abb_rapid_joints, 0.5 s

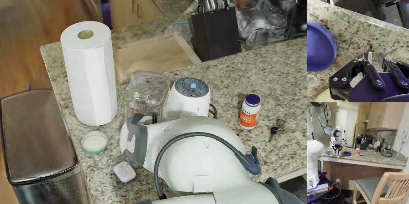R joints 17 -14 7 -151 9 141 -43, 394 185 20, 5 9 -99, -85 53 0, 30. Camera -206 -4 907, 66 27 -70, 38 -93 0
MoveAbsJ [17.3,-14.2,6.7,-150.9,9.0,141.1,-42.6], vmax, fine, tool0;
g_MoveTo 29.7;

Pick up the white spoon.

MoveAbsJ [17.4,-11.9,6.8,-150.6,9.2,143.3,-43.0], vmax, fine, tool0;
g_MoveTo 30.1;
